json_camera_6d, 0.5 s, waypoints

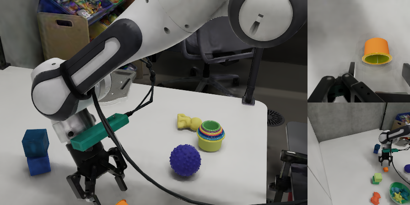R -98 225 781, 43 89 11, -66 40 -64, 75. Camera 646, 0 -85 -52
{"arm": {"position": [-0.098, 0.225, 0.781], "rotation": [0.617, -0.206, -0.760, -0.657, 0.398, -0.641], "gripper": 0.075}}

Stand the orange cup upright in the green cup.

{"arm": {"position": [-0.086, 0.248, 0.781], "rotation": [0.614, -0.208, -0.761, -0.661, 0.391, -0.640], "gripper": 0.075}}
